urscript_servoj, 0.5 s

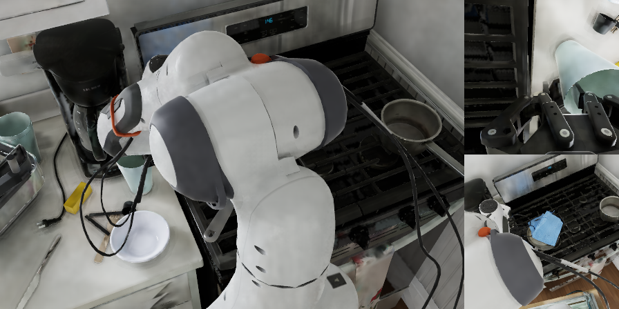R joints 11 4 4 -141 17 162 -14, 535 150 114, 27 19 -95, -26 96 12, 37. Camera -243 115 969, 64 -14 -76, -22 -98 -1
servoj([0.1928, 0.0636, 0.0741, -2.4617, 0.3050, 2.8279, -0.2503])
rq_move(146)

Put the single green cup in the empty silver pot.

servoj([0.1933, 0.0775, 0.0798, -2.4505, 0.3119, 2.8354, -0.2530])
rq_move(155)
